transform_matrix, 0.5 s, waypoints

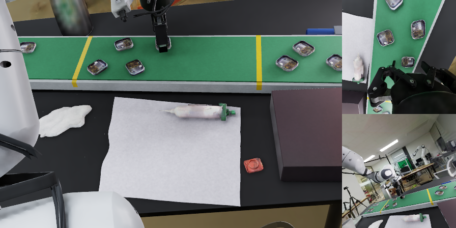R 689 -29 67, 2 1 -100, 98 21 2, 87. Camera -123 -204 748, 63 14 -76, 9 -99 -11
matrix: -0.209 0.978 0.017 0.689 0.978 0.209 0.014 -0.029 0.010 0.019 -1.000 0.067; gripper: 0.087

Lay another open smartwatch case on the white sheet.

matrix: -0.192 0.981 -0.003 0.689 0.981 0.192 -0.003 -0.031 -0.002 -0.004 -1.000 0.062; gripper: 0.088
